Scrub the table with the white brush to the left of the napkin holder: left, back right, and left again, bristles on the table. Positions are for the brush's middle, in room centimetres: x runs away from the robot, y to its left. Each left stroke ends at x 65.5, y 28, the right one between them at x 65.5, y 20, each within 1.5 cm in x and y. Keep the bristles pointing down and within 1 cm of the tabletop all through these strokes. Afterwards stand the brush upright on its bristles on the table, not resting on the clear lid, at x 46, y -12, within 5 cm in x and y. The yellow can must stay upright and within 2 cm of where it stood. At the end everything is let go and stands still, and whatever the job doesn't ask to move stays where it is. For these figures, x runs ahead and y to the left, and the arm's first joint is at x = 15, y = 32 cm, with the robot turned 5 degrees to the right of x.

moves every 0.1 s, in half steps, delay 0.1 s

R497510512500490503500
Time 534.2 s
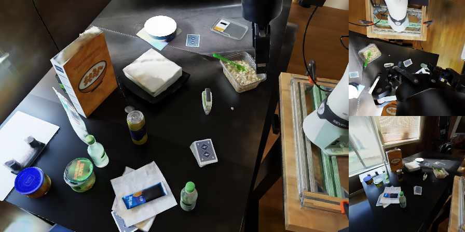C556 R551612361522596485483488402084e654530359

R491520524500482503500
R486536545499468506500
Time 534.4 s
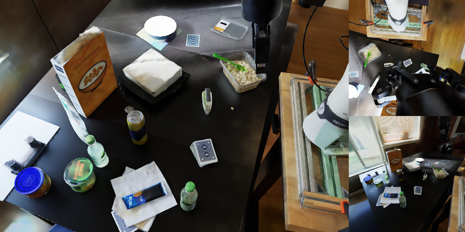C556 R551612361522596485485488402084e654530359

R483548560499458506500
R480558570498450507500
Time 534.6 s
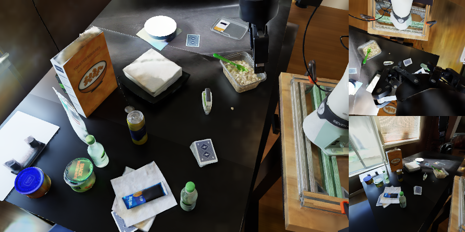C556 R549614364521597486492487401084e653529360

R480562570498446507500
R479562568499446508500
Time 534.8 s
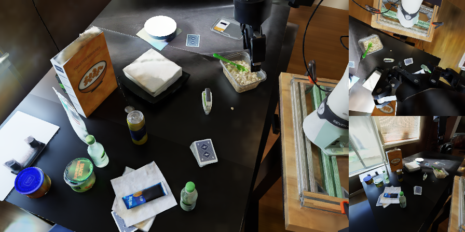C556 R548619369520597488504487401084e651529361

R479562566499446508500
R481562564499444508500
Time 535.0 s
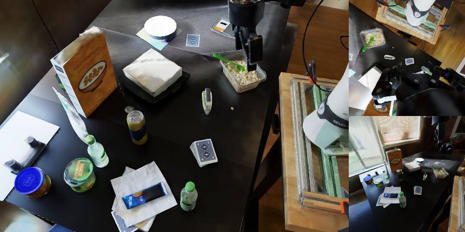C556 R547622373520597489514486402084e649528362

R481562564499444508500
R481564564500444507500
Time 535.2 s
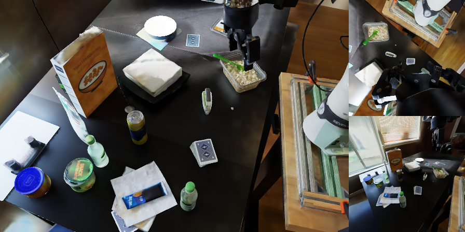C556 R545628379519598492530486406084e646527363

R481564562500444507500
R480566560499444508500
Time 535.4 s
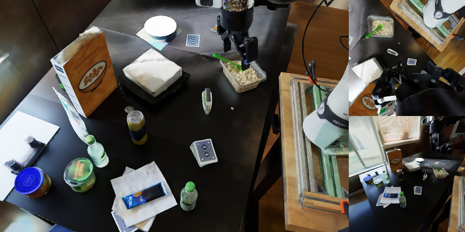C556 R544632382518598493539487409084e644527364

R480568557499444508500
R480570557499444508500
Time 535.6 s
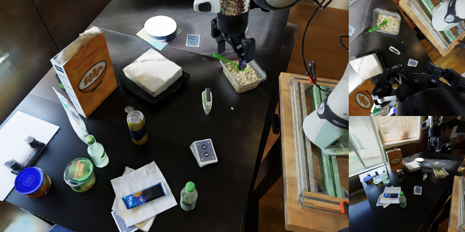C556 R542638388516599495554488417084e640526366

R482572556499444508500
R482574553499444508500
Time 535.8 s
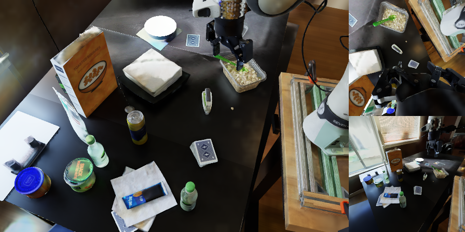C556 R540643392514599497565489425084e637526367

R484576552500446507500
R484578549500446507500
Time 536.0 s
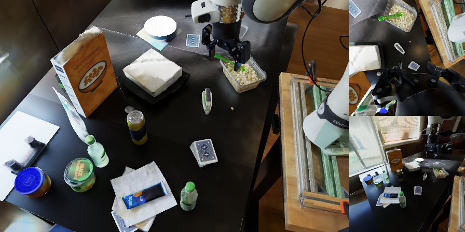C556 R539649396511599498575490434084e633525368

R485578546500444507500
R485580544499444508500
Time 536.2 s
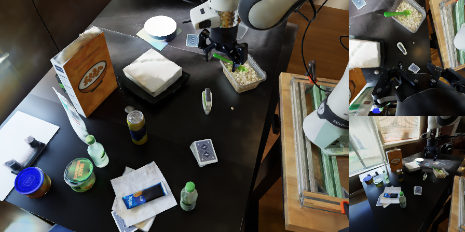C556 R538654399509600499583492444084e629525370

R487582542499444508500
R488584537499444508500
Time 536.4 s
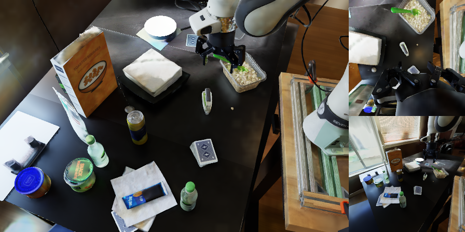C556 R537660402507600500590494456084e624525371

R487586532499446508500
R488588524499446508500
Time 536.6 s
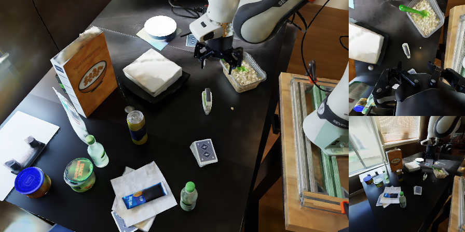C556 R536666405505600501595496469084e618526372

R487586520498450507500
R491566514496462505500
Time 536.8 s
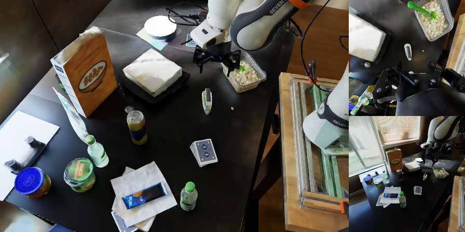C556 R536673407502600501598498482084e612527372

R493558510498476504500
R492548509500486503500
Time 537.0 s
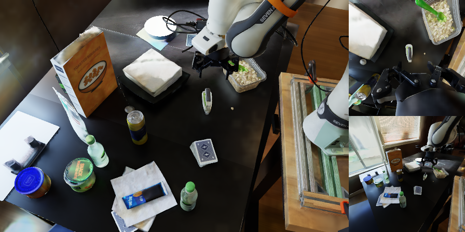C556 R536678408501600500600499491084e606528373

R490542507500492503500
R491536504498494501500
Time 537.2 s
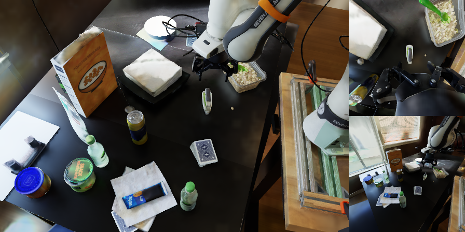C556 R536682409501600500600499494084e602529373

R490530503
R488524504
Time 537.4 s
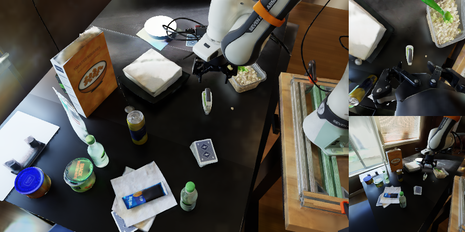C556 R536684409501600500600499495084e599530373

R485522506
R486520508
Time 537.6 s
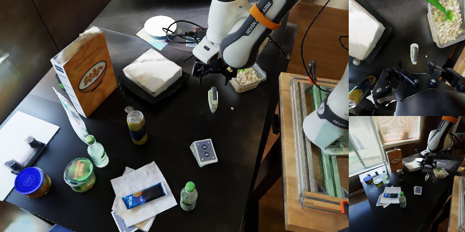C556 R536686408501600500600499495084e597531373

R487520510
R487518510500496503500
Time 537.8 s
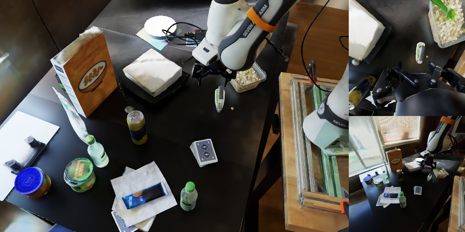C556 R536688408501600500600499496084e595532372

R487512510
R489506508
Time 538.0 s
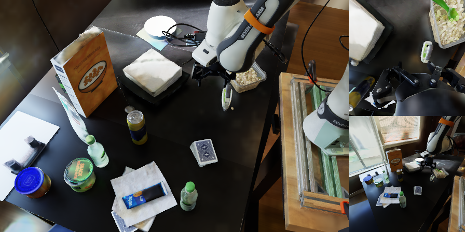C556 R536689409501600500600499496084e594532373

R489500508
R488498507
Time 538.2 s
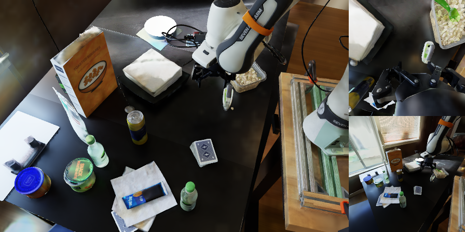C556 R536690409501600501600499497084e593533373

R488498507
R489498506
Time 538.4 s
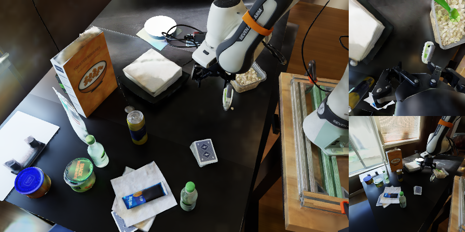C556 R536690409500600501600500497084e593533373

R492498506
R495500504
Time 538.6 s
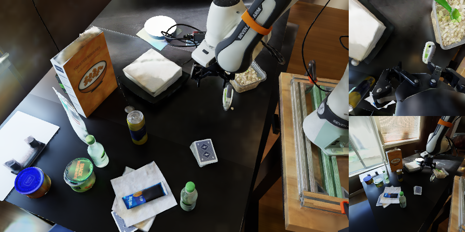C556 R535690409500600500600500497084e593533373

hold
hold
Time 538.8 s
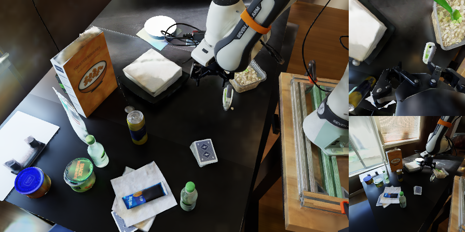C556 R534690410499600500600501497084e592533373

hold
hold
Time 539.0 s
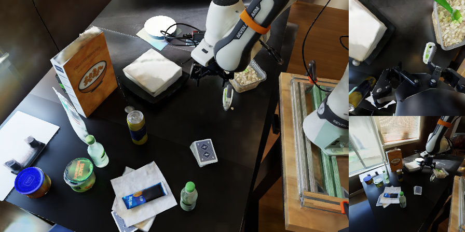C556 R534690410499600500600501497084e592533373

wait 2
R531502504499510498476
R559506509499518498476
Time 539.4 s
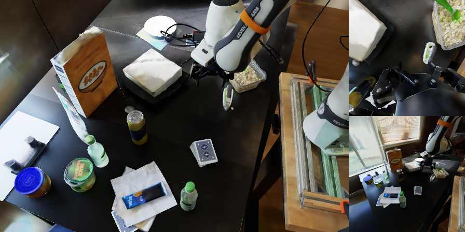C556 R534690410499600500600501497083e592533373

R576508511499522498479
R593512511500528500489
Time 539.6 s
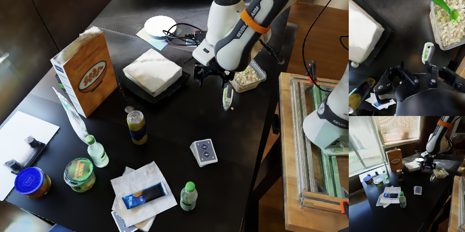C556 R537691411500600499600500494066e592533374

R597514510501530502500
R588510504502528503500
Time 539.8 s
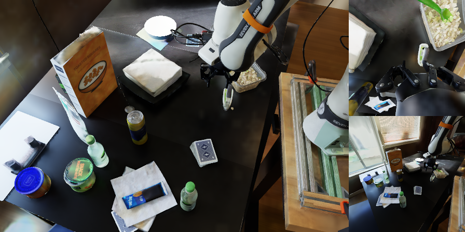C556 R544693412501600499599498488060e593533375

R563522498502518503500
R538530494501510504500
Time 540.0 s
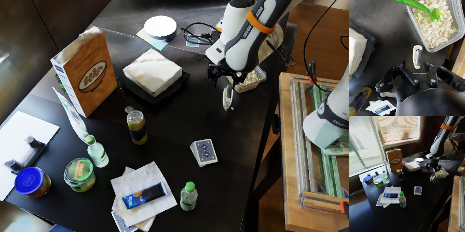C556 R550695414502600499598498481060e593533376

R521538492
R516542498
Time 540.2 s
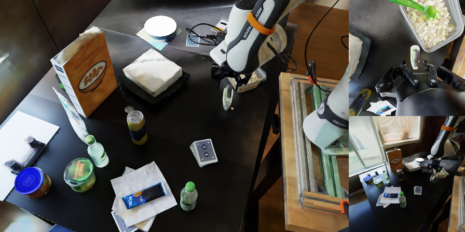C556 R552696413500600499597499478060e592534377

R514540502
R509534506
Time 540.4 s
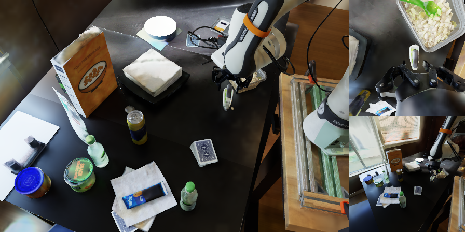C556 R553699412500600498597500477060e590535379

R503528508
R499524508
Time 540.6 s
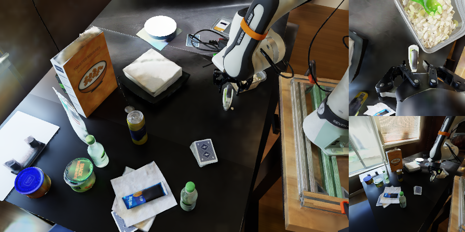C556 R554702412500600498597499477060e588537381

R499522508
R499520508
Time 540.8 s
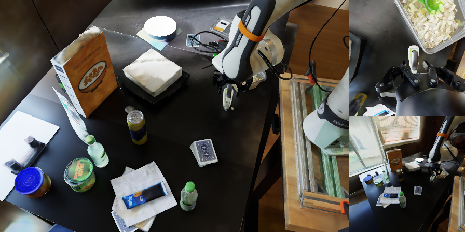C556 R554704412500600498597499477060e586538382

R499516508
R499514508
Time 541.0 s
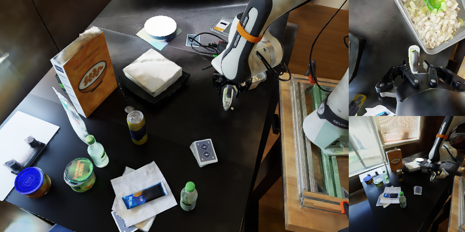C556 R554705412500600498597499477060e585539383

R499508508503500500460
R500504507503500500460
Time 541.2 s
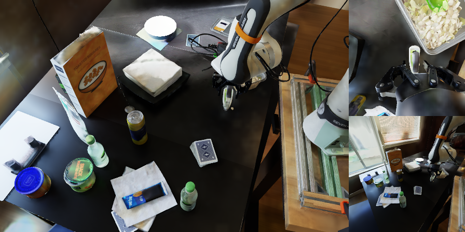C556 R554706412500600498597499477058e584540384

R500500507504500502460
R500500507504500502460
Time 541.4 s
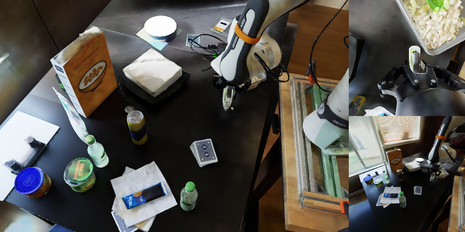C556 R554707412501600498597499477042e584540385

R500498507504500502463
R504500505503500500473
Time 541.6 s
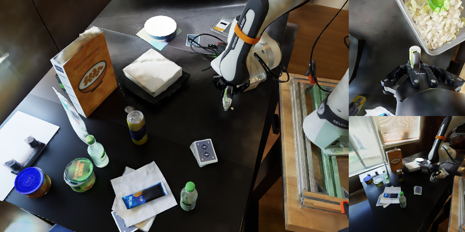C556 R553706412500600499597500477023e584540385

R505500504502500499481
R504500502502500499481
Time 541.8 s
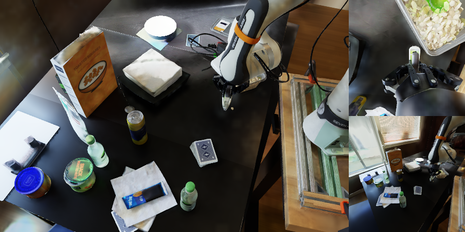C556 R553706412500600499597500477020e584540385

R504500502502500499481
R504500502
R504500499
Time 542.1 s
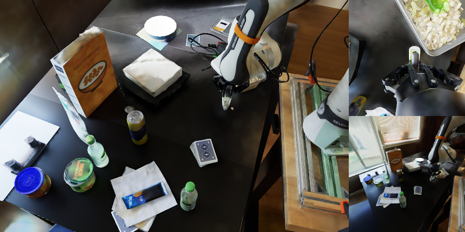C556 R553706413500600500597500477020e584540385

hold
hold
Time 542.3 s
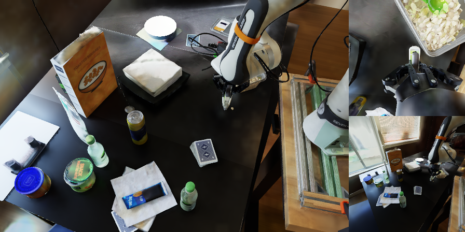C556 R554706413500600500597500477020e584540385

R503500498
R503500498
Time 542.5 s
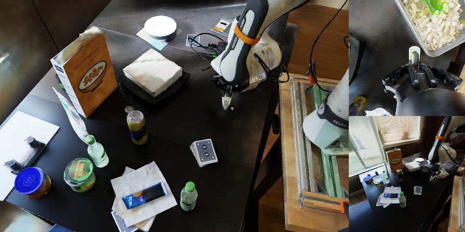C556 R554706413500600500597500477020e584540385

hold
hold
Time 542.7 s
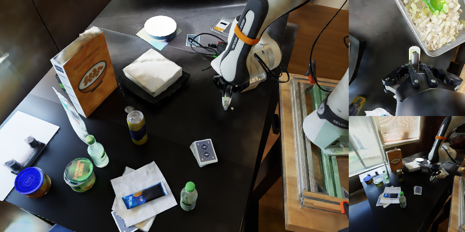C556 R554706413500600500597500478020e583540384

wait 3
R482480493
R463462488
R436452478498512501490
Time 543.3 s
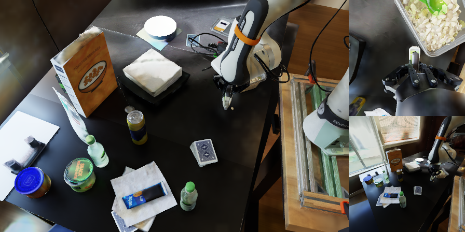C556 R554706413501600501597499477020e583540383

R408442471497524502490
R415448473495524504490
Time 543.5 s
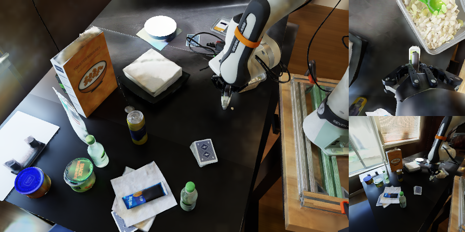C556 R551704412502600502597499475020e583539379

R410456477495532504490
R410462480497540502490
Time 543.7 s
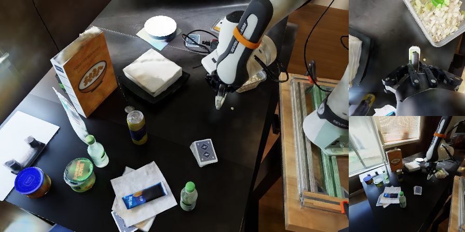C556 R545701410501600502595500468020e584538374

R429472488496532501490
R419476485496536501490
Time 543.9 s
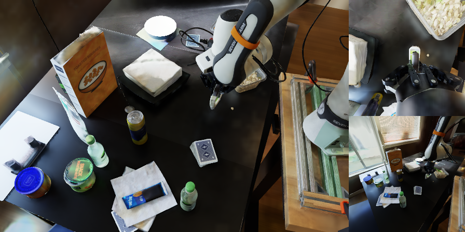C556 R540699408500600502591500460020e584537372

R411482484496540501490
R427486489497532500490
